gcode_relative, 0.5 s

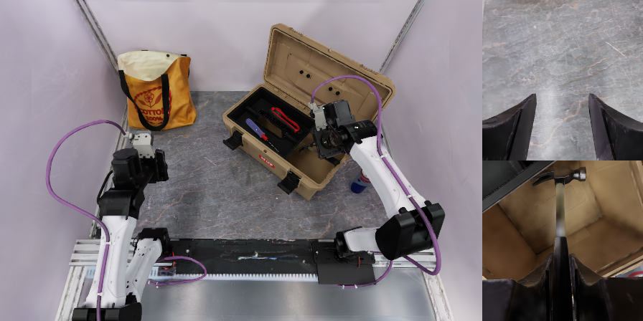R 288 -232 192, 47 10 -88, 33 -94 7, 18. L 229 310 213, 84 2 -55, 2 -100 0, 56. Camera -166 9 954, 49 3 -87, 1 -100 -3

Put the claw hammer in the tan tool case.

T1 G91 G1 X15.8 Y15.6 Z-23.5 A2.5 B-3.9 C-0.4 S0.0
T2 G91 G1 X0.0 Y0.0 Z0.0 A0.0 B0.0 C0.0 S56.4
